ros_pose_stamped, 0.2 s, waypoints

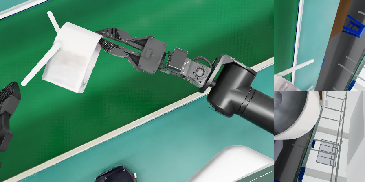R 533 -10 289, 72 69 7, 66 -71 24, 4. L 508 227 266, 76 -57 -30, -40 -78 48, 0. Camera 183 50 1055, 23 -11 -97, -42 -91 0
right_pose: {position: {x: 0.5332, y: -0.0098, z: 0.2893}, orientation: {x: -0.596, y: -0.328, z: -0.708, w: 0.190}}
right_gripper: {position: 0.0038}
left_pose: {position: {x: 0.5078, y: 0.2268, z: 0.2664}, orientation: {x: 0.805, y: -0.047, z: 0.493, w: 0.326}}
left_gripper: {position: 0.0000}

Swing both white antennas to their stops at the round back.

right_pose: {position: {x: 0.5272, y: -0.0027, z: 0.3043}, orientation: {x: -0.541, y: -0.405, z: -0.731, w: 0.094}}
right_gripper: {position: 0.0000}
left_pose: {position: {x: 0.4985, y: 0.2330, z: 0.2800}, orientation: {x: 0.828, y: -0.038, z: 0.474, w: 0.297}}
